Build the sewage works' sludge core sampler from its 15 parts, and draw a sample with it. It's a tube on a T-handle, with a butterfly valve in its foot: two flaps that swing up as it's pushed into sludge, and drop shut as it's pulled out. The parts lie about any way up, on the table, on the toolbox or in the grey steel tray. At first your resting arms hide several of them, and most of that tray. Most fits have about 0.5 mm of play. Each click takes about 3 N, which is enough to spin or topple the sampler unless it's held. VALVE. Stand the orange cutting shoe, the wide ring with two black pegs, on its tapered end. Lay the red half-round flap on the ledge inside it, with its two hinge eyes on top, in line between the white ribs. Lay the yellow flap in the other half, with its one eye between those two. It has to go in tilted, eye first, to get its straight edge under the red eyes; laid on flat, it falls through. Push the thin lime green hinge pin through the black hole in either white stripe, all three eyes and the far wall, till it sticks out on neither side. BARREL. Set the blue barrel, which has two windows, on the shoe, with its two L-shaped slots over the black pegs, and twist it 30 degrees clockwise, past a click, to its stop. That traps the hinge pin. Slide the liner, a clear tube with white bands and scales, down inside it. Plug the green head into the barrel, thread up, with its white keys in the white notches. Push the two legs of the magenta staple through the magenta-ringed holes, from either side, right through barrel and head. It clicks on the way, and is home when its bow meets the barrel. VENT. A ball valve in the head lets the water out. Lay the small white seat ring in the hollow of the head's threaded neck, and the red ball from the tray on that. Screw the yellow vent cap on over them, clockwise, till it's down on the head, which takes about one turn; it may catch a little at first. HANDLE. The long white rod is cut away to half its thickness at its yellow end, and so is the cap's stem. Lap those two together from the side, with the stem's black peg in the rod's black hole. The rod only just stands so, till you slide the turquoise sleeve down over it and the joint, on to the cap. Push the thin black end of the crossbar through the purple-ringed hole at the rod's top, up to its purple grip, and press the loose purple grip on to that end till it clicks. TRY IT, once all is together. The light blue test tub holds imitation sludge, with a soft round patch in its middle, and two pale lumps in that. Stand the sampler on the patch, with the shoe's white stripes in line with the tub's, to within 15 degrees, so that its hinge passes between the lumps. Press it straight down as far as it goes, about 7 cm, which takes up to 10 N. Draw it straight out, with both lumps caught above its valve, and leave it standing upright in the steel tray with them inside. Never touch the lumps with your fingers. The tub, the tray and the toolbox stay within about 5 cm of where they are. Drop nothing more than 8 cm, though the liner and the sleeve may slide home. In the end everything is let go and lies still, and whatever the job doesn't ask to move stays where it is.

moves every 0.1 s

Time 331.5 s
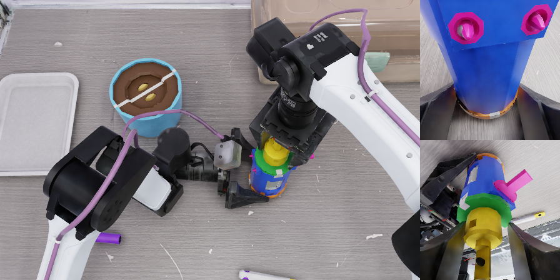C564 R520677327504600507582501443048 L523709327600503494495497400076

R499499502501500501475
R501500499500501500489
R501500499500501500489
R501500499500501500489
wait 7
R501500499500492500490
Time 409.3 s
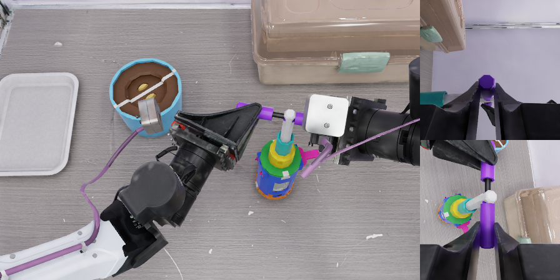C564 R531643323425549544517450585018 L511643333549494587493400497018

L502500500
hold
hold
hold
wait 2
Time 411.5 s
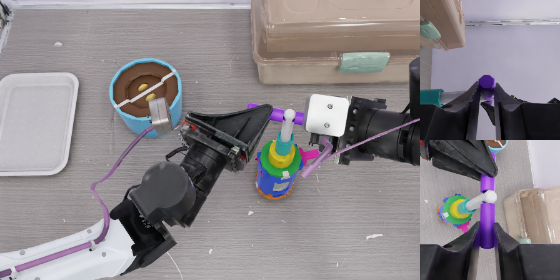C564 R531643323424549544517450585018 L515643333550494586493400497018

R493496499501496503490 L509501492501505500490
R493496499501496503490 L509500492501505500490
R493496498501496503490 L509500492500505501490
R493496499501497503490 L509501492500505501490
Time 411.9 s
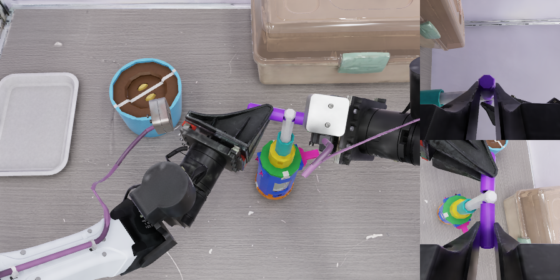C564 R531643323424549543517450585018 L515643333550493586493400496018

R493497499501497503490 L508501492500505501490
R493497498501497502490 L508501492500505500490
R494497498501497502490 L508501492500505500490
R494497498500497502490 L508501492500505500490
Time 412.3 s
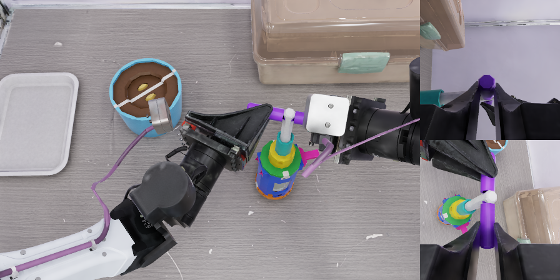C564 R531643323424548543517450585018 L515643333550493587493400496018

R495497498500497502490 L508500493500505500490
R495497498500497502490 L508501492500505500490
R495497498500497502490 L508501493500505500490
R495497498500497502490 L508501493500505500490
R495497498 L508501493500505500490
R495497498 L508501493500505500490
R495497498 L508501493500505500490
R496498499500499501490 L505501495500503500490
R498499499500500500490 L502501497500501500490
R499500500 L501501499500500500490
R500500500499501499490 L499500500500499500490
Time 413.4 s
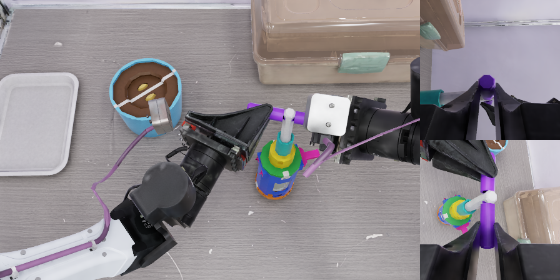C564 R531643323424548543517450585018 L515643333550493587493400496018

R501500500 L498500501500498500490
R501501500 L497500502
L497500502
L497500502
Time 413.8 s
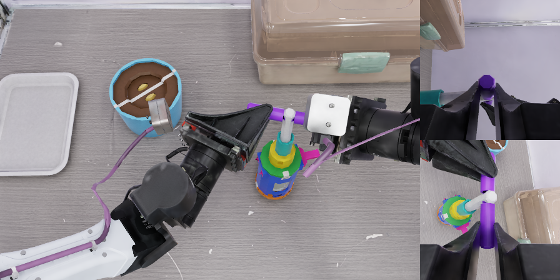C564 R531643324424548543517450585018 L515643333549493587493400496018

L497500502
L497500502
L497500502
L497500502
L497500502
L497500502
L497500501
L497500501
L497500501
L498500501
L498500501
L498500501
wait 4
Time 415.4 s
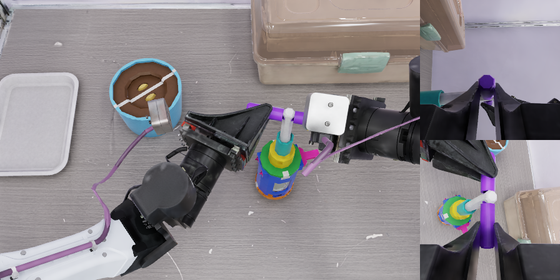C564 R530643324424548543517450585018 L515643333549493587494400496018

hold
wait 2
L499500501500499500525
L499500501500499500525
L498500501500499500522
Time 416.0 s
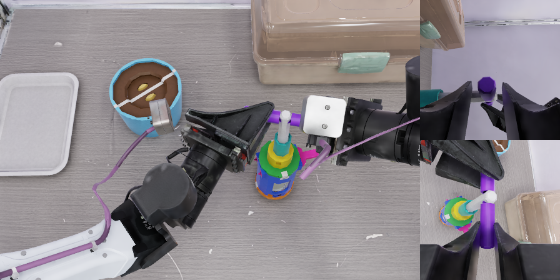C564 R529643323423548542515450586018 L516643332550493586494400496041

R505501503 L496500503
R506501504500503499490 L496500503
R506501504500503499490 L496500503
R506500503 L496500503
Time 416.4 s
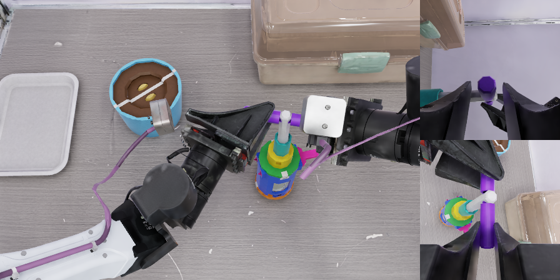C564 R529643323423548542516451586018 L516643332550493586494400496042

R505500503 L496500503
R503500502 L496500503
R502500502 L497500502
R502500502 L498500501
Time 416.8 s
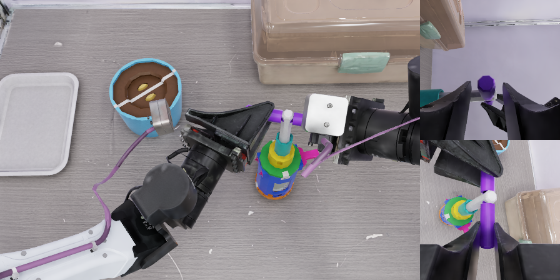C564 R530643323423548542516451586017 L515643332549493587494400496042

R502500502501501499529 L493502492499498500500
R502500502501501499529 L488503484
R502501502501501499525 L485505475500499502500
R502507500 L487505469502500504500
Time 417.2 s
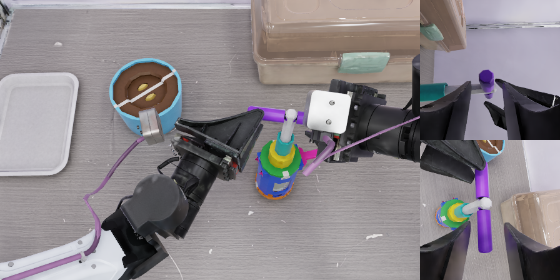C564 R530640324423546544517449584045 L511643328548493588494400496042

R503510499498501498500 L495512476506501516500
R503510498497501498500 L501521485510501527500
R502510498497501498500 L505529493514501538506
R502510498497500498500 L507537493516502545506
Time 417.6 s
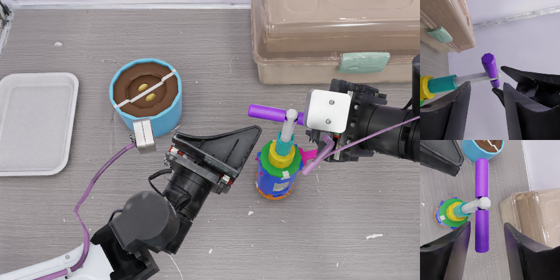C564 R530640324424547545517448584045 L510645324548493587514402485045

R502509497497500498500 L508541491517504549508
R501508497 L509542490518506550500
R509505487496498498500 L509541489519507550506
R518500478495496498500 L509541489520508549500
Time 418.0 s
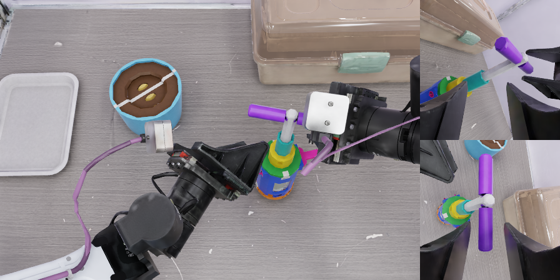C564 R531642323425549544517451585045 L511653323552498586552421467053

R526491473496495499500 L510542489520509549506
R528481470498494500500 L510544489521510549500
R525470476502495502500 L510545490521511548506
R522463483505497503500 L510544490522511547500
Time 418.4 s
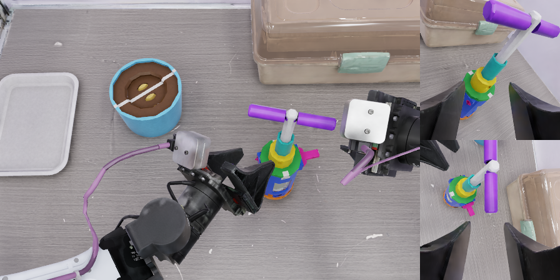C564 R543639318427552545519452586045 L512661321557502582575457449059

R512471487504496503500 L512542492521512544506
R502481490502495503500 L515540494520513541500
R495490491501494503500 L520533505512510528500
R493492493500495503500 L525525515505506516500
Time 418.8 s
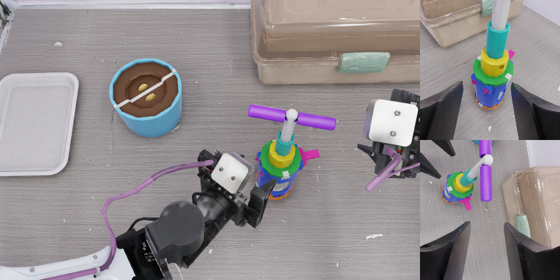C564 R546635316427551546519450585045 L515673321562511578579495438063

R494491495501495503500 L522511514502504506500
R494491495501496503500 L518497510502503500500
R495491496501496502500 L509491504502503498500
R496493498501498502500 L507489504501502497500
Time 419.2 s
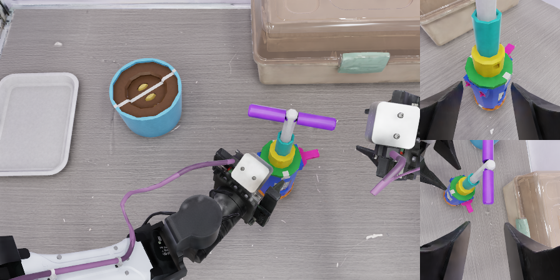C564 R545634315425549544517450585045 L518677322563515576577500436063

R498496499 L507489504501502496500
L507489504501501496500
L506491503501501497500
L504495502
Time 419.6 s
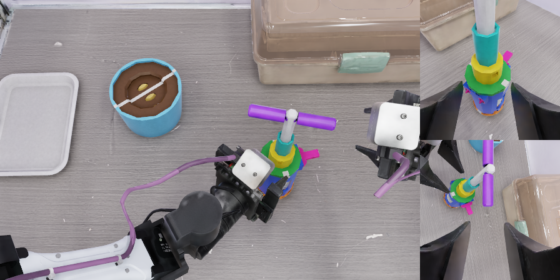C564 R544633315424548543517450585045 L520674323564512576577499436063

L502500500
L501502500
L500503500
L500502500
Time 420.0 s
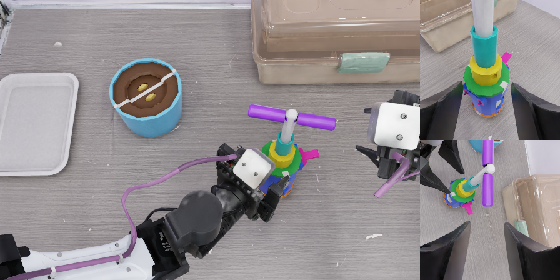C564 R544633315424548543517450585045 L520674323564512576576498435063

hold
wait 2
L506501506
L511502512500501499500
L515502518
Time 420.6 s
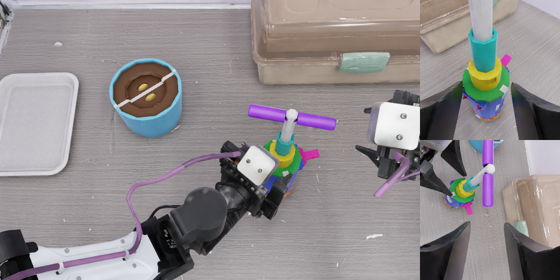C564 R544633315424548543517450585045 L522675325564512576576498435063

L514502518
L512500515
L511498512
L507497507
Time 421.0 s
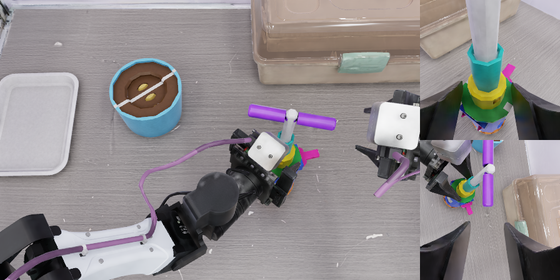C564 R544633315424548543517450585045 L526676330564512575576498435063

L504498503
L502498500
L501498500
L501498500
L501498500
L501498500
L501498500
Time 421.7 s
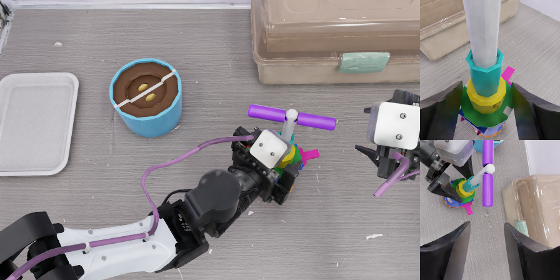C564 R544633315424548543517450585045 L527676331565512575576498435063

hold
hold
hold
hold
L500500500499499500465
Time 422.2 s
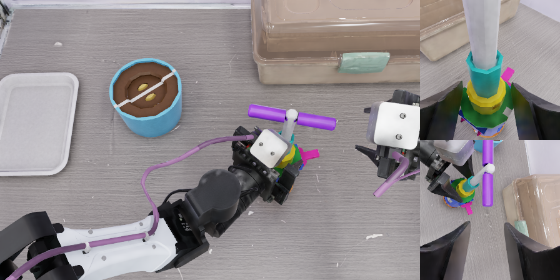C564 R544633315424548544517450585045 L527675331565511575576498435059

L500500500499499500465
L500500500499499501475
L499501500499499501487
L499501500499499501487
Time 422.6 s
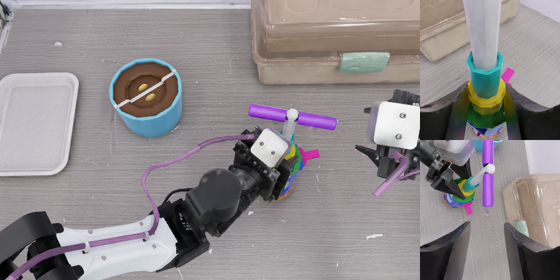C564 R544633315424549544517450585045 L527675331565511575576498435042

L499501500500499500487
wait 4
L498497499499500502490
L498494499498500503490
L498487499498500503490
L498481498
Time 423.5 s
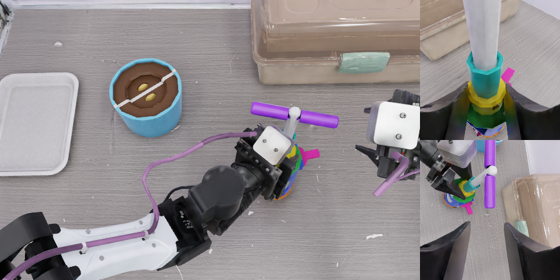C564 R544633315424549544517450585045 L527675331564515575576498435042

L497474497
L498468497
L499458499503500496490
L501448501505500493490
